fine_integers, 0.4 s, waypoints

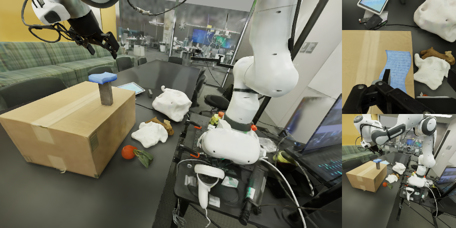R 592 115 506, 10 -64 -76, -99 -16 1, 88. Camera 193 564 614, 17 -83 -53, -95 -29 15
59215,11460,50566,19742,-16750,7165,8773

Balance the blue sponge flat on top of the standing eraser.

done
